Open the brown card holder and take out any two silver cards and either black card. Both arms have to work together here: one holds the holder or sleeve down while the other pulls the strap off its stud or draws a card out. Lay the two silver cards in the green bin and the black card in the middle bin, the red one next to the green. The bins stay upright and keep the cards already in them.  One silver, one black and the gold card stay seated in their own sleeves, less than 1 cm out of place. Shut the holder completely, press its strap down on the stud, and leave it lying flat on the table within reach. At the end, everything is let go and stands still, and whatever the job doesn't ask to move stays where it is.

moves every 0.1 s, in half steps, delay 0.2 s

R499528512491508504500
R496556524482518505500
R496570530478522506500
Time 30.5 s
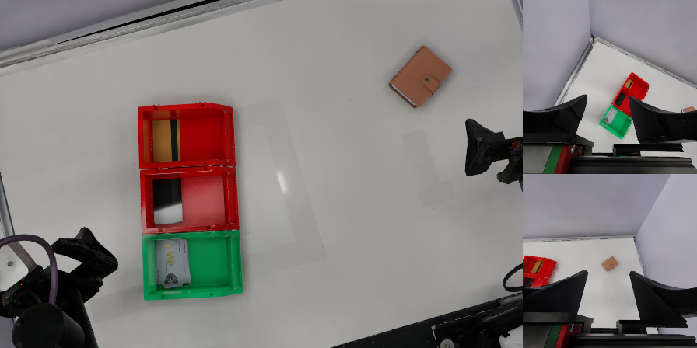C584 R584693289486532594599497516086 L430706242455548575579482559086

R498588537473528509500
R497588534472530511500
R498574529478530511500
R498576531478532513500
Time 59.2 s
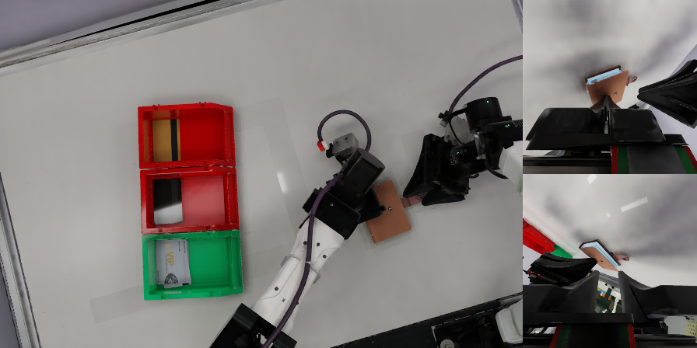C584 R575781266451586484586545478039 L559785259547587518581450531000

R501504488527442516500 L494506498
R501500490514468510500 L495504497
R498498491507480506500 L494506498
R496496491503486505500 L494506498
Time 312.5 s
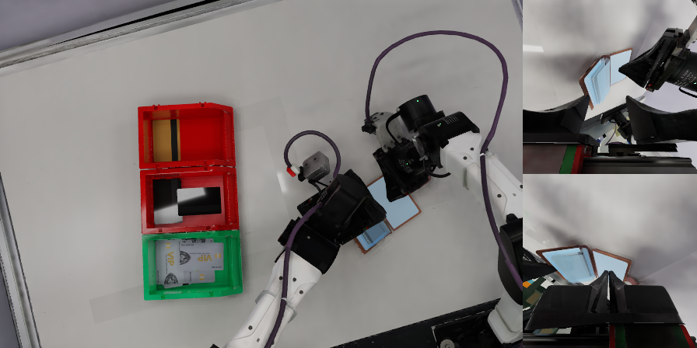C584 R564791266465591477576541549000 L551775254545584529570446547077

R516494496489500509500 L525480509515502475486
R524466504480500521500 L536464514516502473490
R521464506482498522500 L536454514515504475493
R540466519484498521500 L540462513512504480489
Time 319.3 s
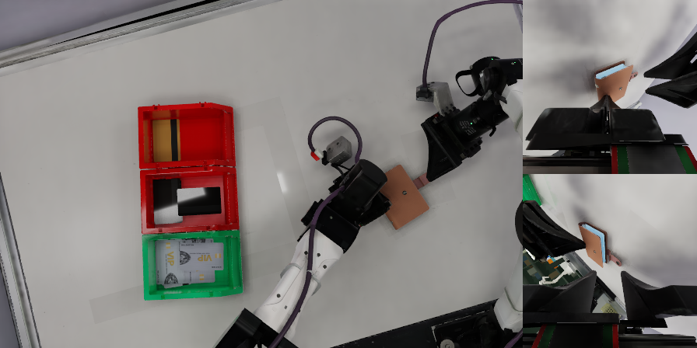C584 R584781277446575462563566540050 L563785263550581532567441545000

L496512499
L496512499
L496512499
L496510499
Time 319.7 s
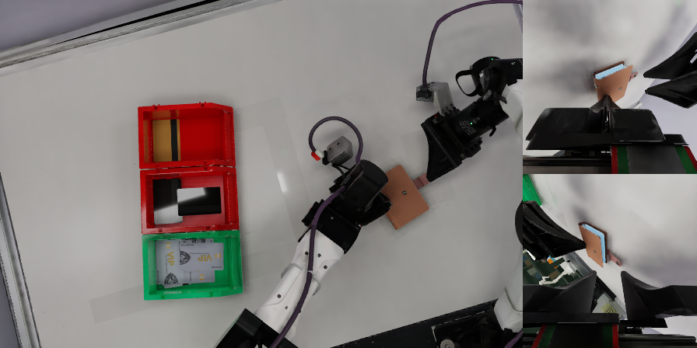C584 R584781277446575462563566540050 L564785263550581532567441545000

L496510499
L496512499
L496510499
L496510499
R502516501502504501500 L496510499
R505530497502506501500 L496510499
R502534494500506500500 L496510499
R495532486498506499500 L496510499
R489522487 L496510499
R483514485 L496510499
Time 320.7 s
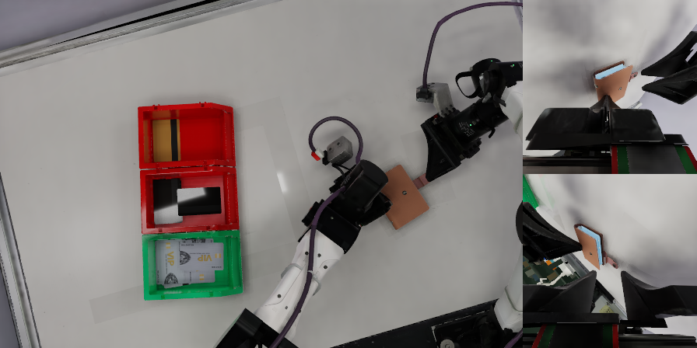C584 R584785277446576464564566541050 L564785263550581532567441545000

R481506485 L496510499
R479500484 L496510499
R476484481 L496510499
R474474481 L496510499
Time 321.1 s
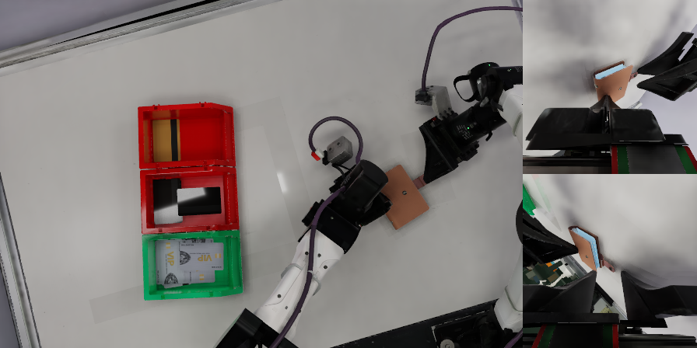C584 R584787277445576464565566539050 L564785263550581532567441545000

R472464482 L496510499
R472454482 L496510499
R468448479 L496510499
R464444474 L496510499
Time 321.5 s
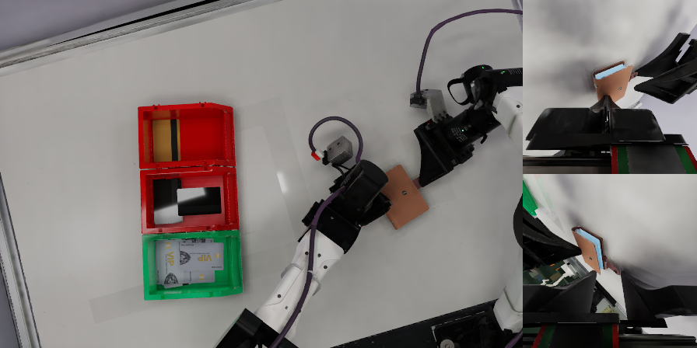C584 R581786275446575463565566538050 L564785263550581532567441545000

R458452470499504502495 L496510499
R458460470497504503495 L496510499
R466468472497504503500 L496510499
R471476478499506504490 L496510499
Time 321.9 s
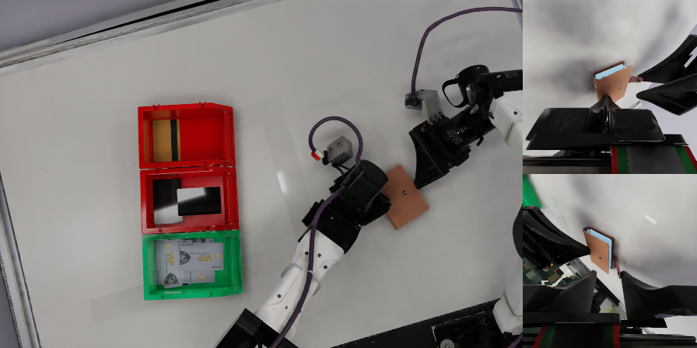C584 R578782273447576464565565540047 L564785263550581532567441545000

R475480479499506504490 L496510499
R474480481501504504493 L496510499
R472484480501504504484 L496510499
R472490482501504502484 L496510499
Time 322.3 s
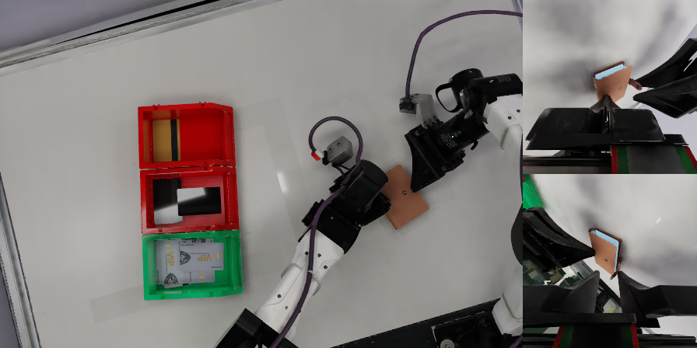C584 R575781271446576463565565539036 L564785263550581532567441545000

R474492483501504502488 L496510499
R476488483 L496510499
R476486483 L496510499
R478486484 L496510499
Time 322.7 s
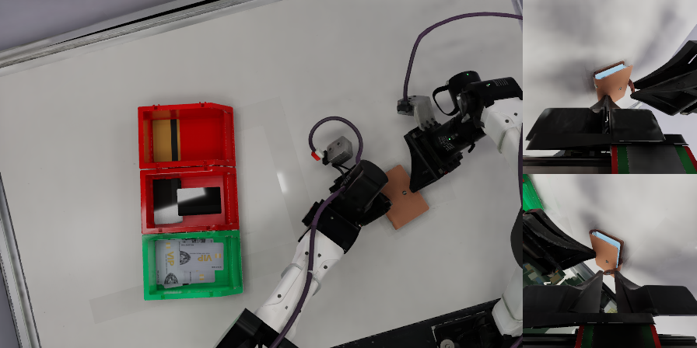C584 R574782271446576464566564539022 L564785263549581532567441545000

R478486484 L496510499
R478486484 L496510499
R478486484 L496510499
R478486484498500506500 L496510499
R479486484496500507500 L496510499
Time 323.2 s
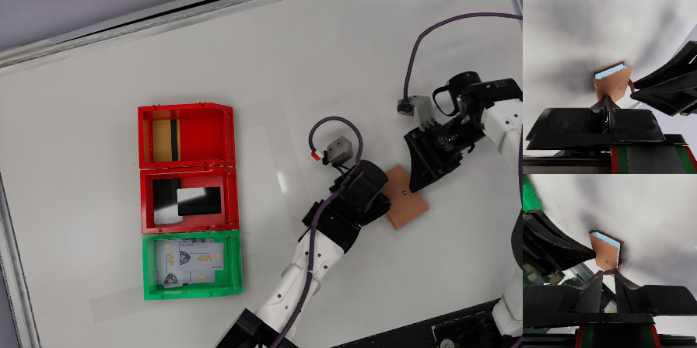C584 R574782271447577465567563539022 L564785263549581532567441545000

R485488488494502507500 L496510499
R497492495497504505500 L496510499
R510496503 L496510499
R517500507 L496510499
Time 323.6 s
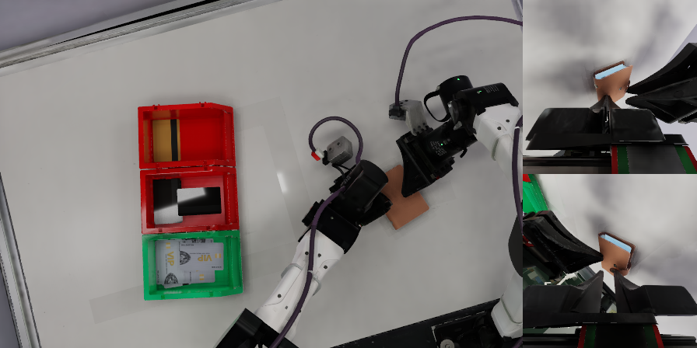C584 R569781268444575464564566539021 L564785263549581532567441545000

R517500507 L496510499
R515500506503498495500 L496510499
R515502506503498495500 L496510499
R511502505503498495500 L496510499
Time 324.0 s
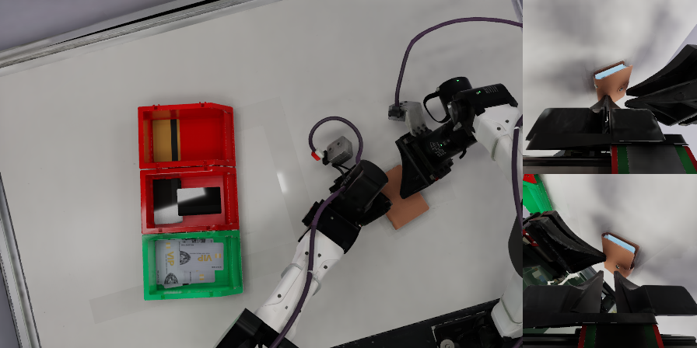C584 R569780268443573463564568537020 L564785263549581532567441545000

R509504506503498495500 L496510499
R505502505 L496510499
R503502505 L496510499
R500500506 L496510499
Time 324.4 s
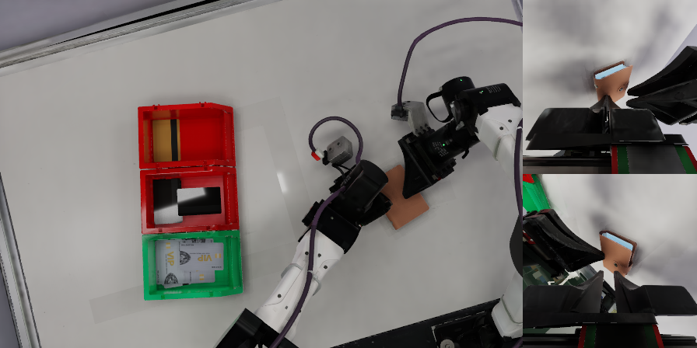C584 R570780268444574463565567537020 L564785263549581532567441545000

R498500506 L496510499
R498498506 L496510499
R499498504 L496510499
L496510499
